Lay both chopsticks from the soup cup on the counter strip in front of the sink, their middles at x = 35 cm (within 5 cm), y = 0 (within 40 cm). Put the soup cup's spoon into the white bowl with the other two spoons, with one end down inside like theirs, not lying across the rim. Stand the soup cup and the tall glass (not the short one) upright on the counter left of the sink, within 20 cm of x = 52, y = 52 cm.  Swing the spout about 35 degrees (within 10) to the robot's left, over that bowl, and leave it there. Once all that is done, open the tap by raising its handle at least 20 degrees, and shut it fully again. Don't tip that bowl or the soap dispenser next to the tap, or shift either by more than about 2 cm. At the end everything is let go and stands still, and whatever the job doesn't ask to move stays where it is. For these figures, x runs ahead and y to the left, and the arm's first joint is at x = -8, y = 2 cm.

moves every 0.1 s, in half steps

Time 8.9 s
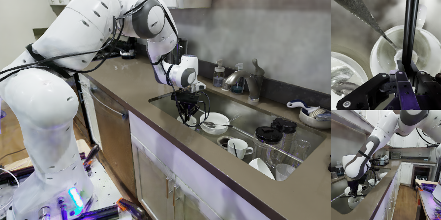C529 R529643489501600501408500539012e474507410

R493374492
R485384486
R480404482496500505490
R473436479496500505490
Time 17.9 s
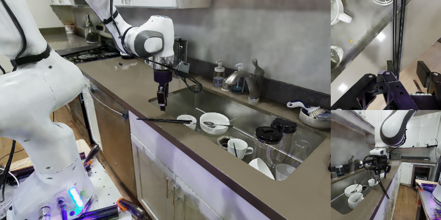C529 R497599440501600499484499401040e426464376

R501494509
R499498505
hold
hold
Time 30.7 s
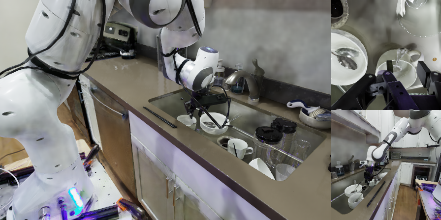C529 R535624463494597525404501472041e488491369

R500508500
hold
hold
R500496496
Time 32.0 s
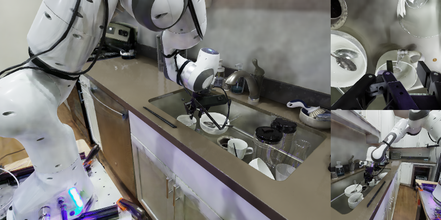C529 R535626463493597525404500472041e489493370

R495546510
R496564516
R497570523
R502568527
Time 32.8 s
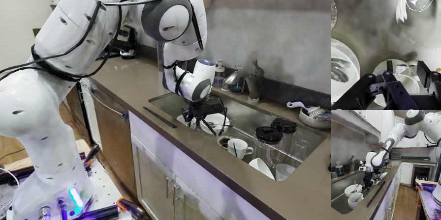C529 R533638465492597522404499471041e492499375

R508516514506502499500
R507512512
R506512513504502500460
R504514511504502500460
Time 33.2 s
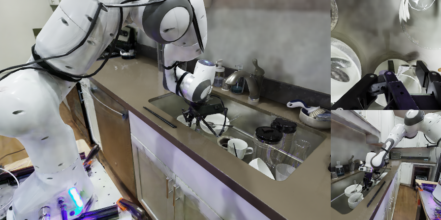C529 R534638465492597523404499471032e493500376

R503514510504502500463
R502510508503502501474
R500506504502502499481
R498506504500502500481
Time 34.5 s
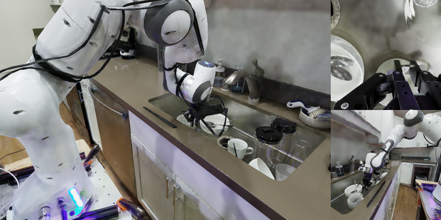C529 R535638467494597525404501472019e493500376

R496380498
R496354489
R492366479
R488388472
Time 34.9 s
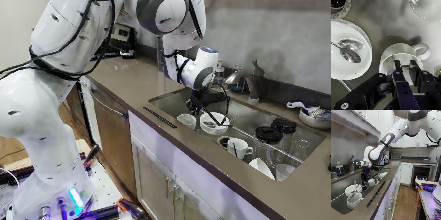C529 R537623471494596526404502473019e489494373

R481426469
R479456468495496503490
R479472468495496503490
R481478469498496504490
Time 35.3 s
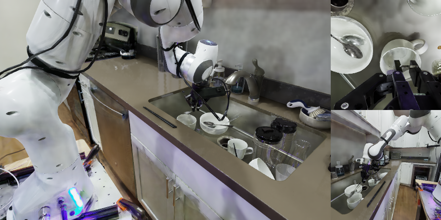C529 R536619470495596526403502474019e487490372

R482476471497496502490
R485474472497496502490
R487476475
R490478480
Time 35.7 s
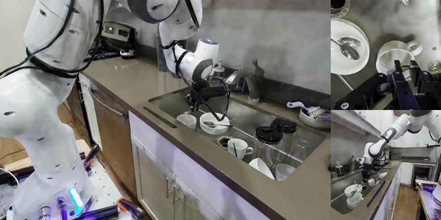C529 R535617468493597525404500473019e485489371

R496486489
R497494495
hold
R502504503
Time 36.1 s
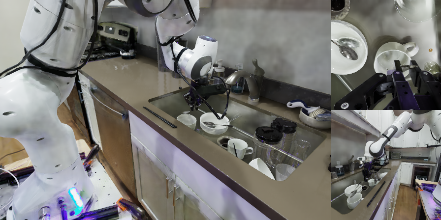C529 R534615466493597524404500472019e483486370

R503504505
R504504507
R504504507
R504504507
R504504507
R504504507
R504504507
R507506508503506501490
R512508509504512500490
R523514514507530500490
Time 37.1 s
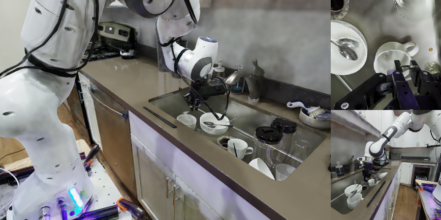C529 R534616466493597525403500474019e484487371

R531520516509548499490
R537530522512566500490
R539536526513578499490
R540538527515586498490
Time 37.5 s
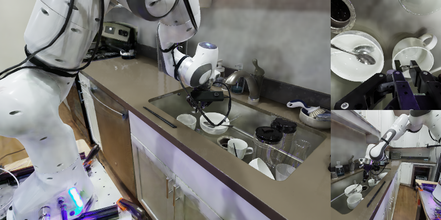C529 R540620469502595532400500505019e484489375

R542540526516590495490
R541538525515588493490
R538534524515586493490
R531530521513576494490
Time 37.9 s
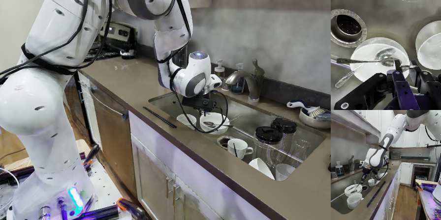C529 R547626472519592534412501547019e482492387

R527528518510566494490
R521538515509548495490
R520548514507534496490
R515556510505520497490
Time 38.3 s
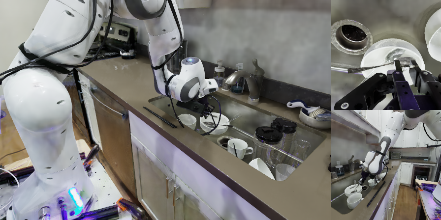C529 R549631474528591531425501566019e477496398

R513560506503512498490
R512552504503508498490
R509542507503506498490
R505526509
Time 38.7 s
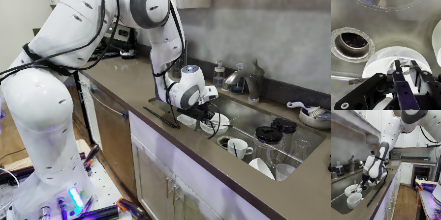C529 R550639473529591531427500568019e479501401

R503514510
R502506511
R501502509
R500502507502504499522
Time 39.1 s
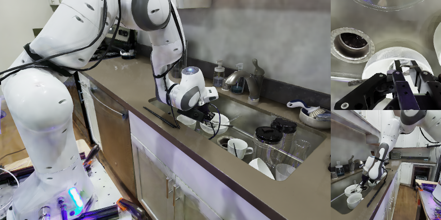C529 R551640474529590531427500568019e480502401

R499502505502504499522
R499504505502502499521
R498504504500500500512
R498504501
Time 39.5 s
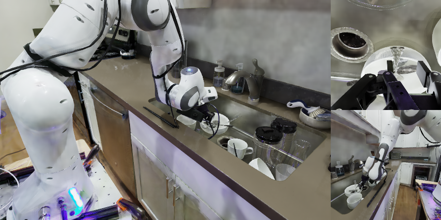C529 R551640474530590531428500569040e479502402

hold
hold
hold
hold
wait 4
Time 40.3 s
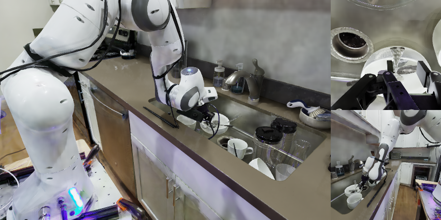C529 R551640475530590531427500569040e479503402

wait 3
R497488495
R494476490
R484448482
R476422472
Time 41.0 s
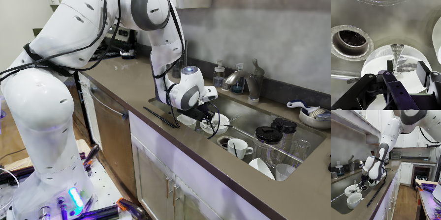C529 R551638475531590532427500569040e479501402

R468408475496500505500
R463404478491500508500
R449424496485500514500
R434446514481500519500
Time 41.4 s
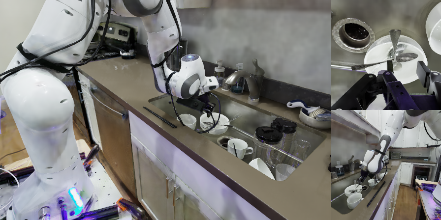C529 R549627475528592529427501569040e474493399

R406478545475498524500
R392502569472498526500
R387518591468498529500
R387526603466500530500
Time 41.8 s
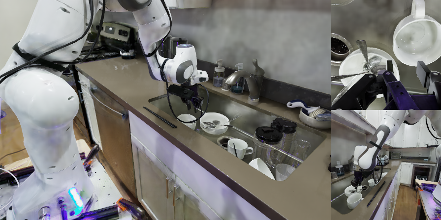C529 R533626484515598515426501568040e467492403

R406530596470500527500
R424532588472500524500
R449530566481500519500
R465526551488502514500
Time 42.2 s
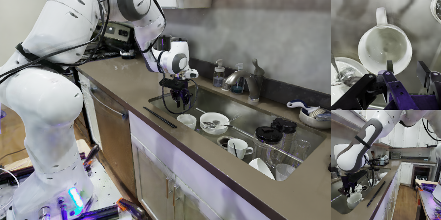C529 R521629495505600501426503567040e465498411

R480520533493502511500
R486512520498502508500
R488506514500502507500
R486502511500502507500
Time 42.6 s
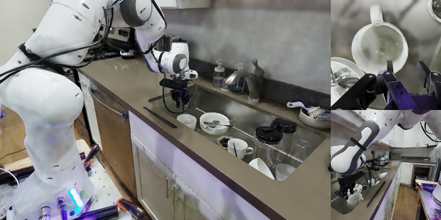C529 R521631497504600499426504567040e465501413

R485500509500502507500
R484500508501502509500
R485502507501500506500
R489502504
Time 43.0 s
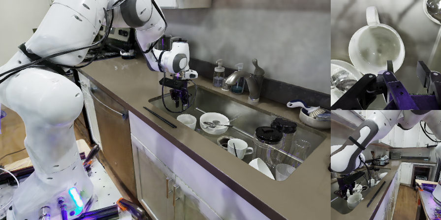C529 R519631498502600499427502568040e465502414

R492502502
hold
hold
hold
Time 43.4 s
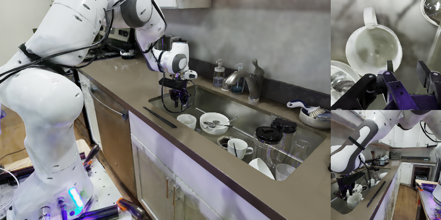C529 R519631499501600499426501568040e465502414

hold
R502514499
R503528501
R503560501
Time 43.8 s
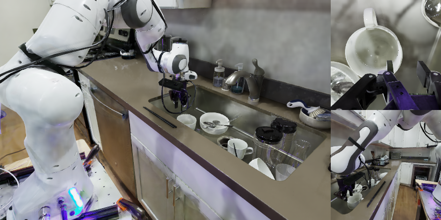C529 R518633498500600498426501567040e466503414

R505588504
R507594508
R509592511
R512572512
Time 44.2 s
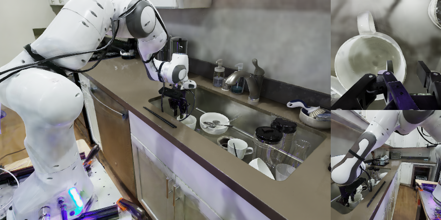C529 R517646497499600497426501567040e467510417

R512554512505500497500
R512530512505500497500
R513514511505500497500
R512504509504500495500
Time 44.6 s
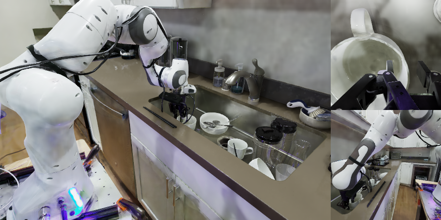C529 R517651498499600497426501567040e468514419

R511500507504500495500
R510500505504500495460
R509502504504500495460
R508502502502500496464
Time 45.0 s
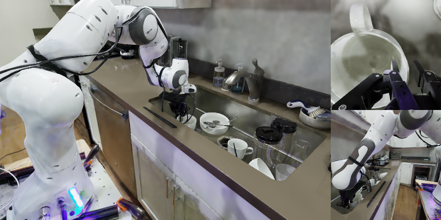C529 R518651499500600499426501567021e468515419

R504504500501500497474
R502502496500500500484
R501500497500500500495
hold
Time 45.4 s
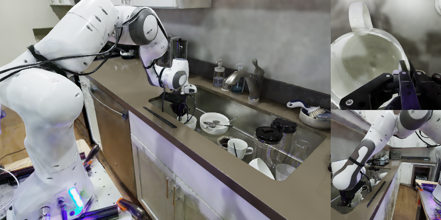C529 R519651499500600499426501567004e468514419

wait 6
R499488498
R499476498
R499450498
R499426498
R497394499
R493370497
R489378490
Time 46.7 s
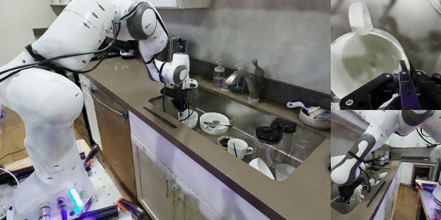C529 R521642501502600501426501567004e468510417

R486396488
R484428484
R484452484
R483468487
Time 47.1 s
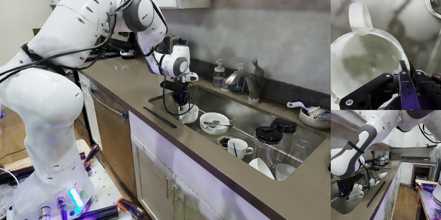C529 R521635500502600500426501567004e466505415

R484472489
R486470492
R490468495
R491468496
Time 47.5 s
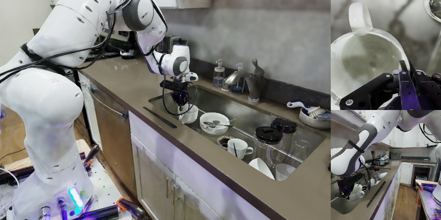C529 R520633499501600499426501567004e466504415

R491474496
R492486498
R493498500
R496506500
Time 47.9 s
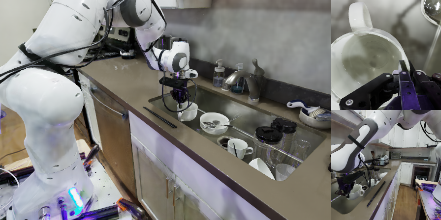C529 R519630498500600499426501567004e465501414

R498508501
R502506503
R503504505
R504502507
R504502507
R504502507
R504502507
R504502507
R504488507
R506474506502496499496
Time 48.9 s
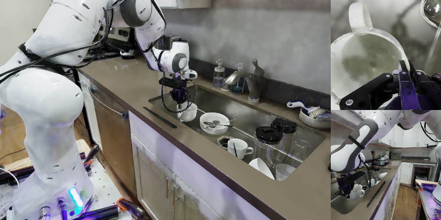C529 R518630498500600499426501567004e465501413

R501432506501490497496
R496392505499484498496
R480352510497474499496
R466326513496468498496
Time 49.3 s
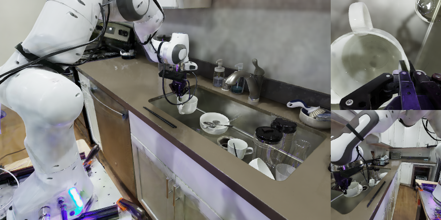C529 R518617502501600501421500561004e463496411

R446340526495462496496
R434366533494458494496
R411416549492456495496
R397454562492454495496
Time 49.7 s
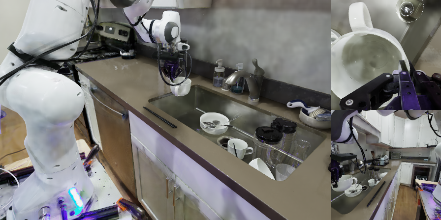C529 R506597509501600501410501544004e456489408

R382484580493452492496
R375498594493452492496
R375504603495448491496
R378506608495446491496
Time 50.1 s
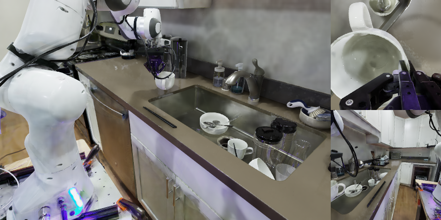C529 R483595523503600500402502520004e450491413

R400510598497450490496
R420512588498456492496
R453528566496470493496
R479540547496480493496
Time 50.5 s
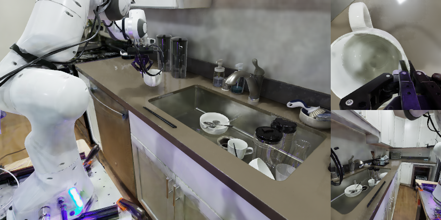C529 R467597534504600501400504499004e446497419

R503546528497490495496
R515544517497494495496
R519536512497496495496
R519528512499498494496
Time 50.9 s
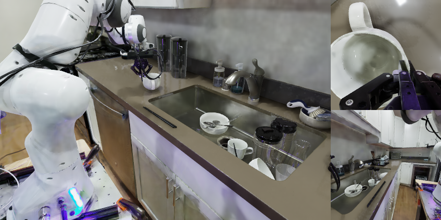C529 R466603536504600499400504496004e446501422

R519516512501498495496
R518508510501498495496
R518508510501498495496
R518508510501498495496
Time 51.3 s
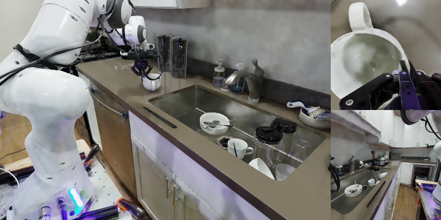C529 R466604536504600499400504496004e446502423

R518508510501498495536
R517508509501498495536
R514508508501498495533
R508514502499500498523
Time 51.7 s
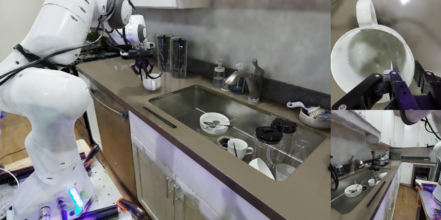C529 R468603537506600500400506495031e446502423

R504516500499500498514
R502514499
R499508498
hold
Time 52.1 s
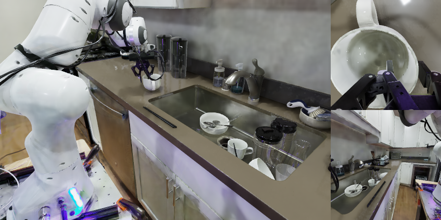C529 R468605537507600500400507495040e446504423

hold
R497496499
R497496499
R499496498
R499498498
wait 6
R498498497
R498498497
R498498497
hold
hold
hold
hold
hold
R498486497
R498474497
R495442496
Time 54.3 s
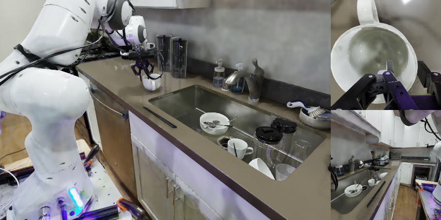C529 R468603538507600501400507495040e446503423

R493416492
R495414484497504502500
R498422478497506502500
R511452449497514502500
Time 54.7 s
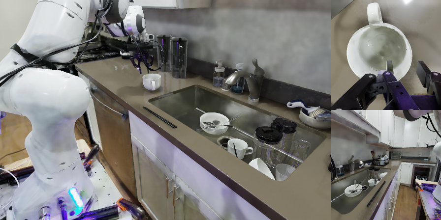C529 R469591537509600501400509497040e445497420

R521478419495520503500
R535510376494526501500
R545528347496530500500
R551538329498532501500
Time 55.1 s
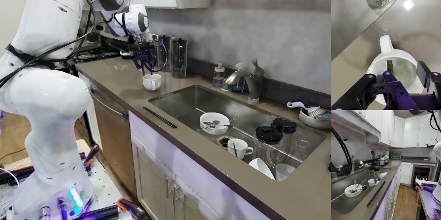C529 R476591522510599496401511510040e445489412

R551542317498534501500
R554540318500534500500
R557540323500534500500
R567538336500534500500
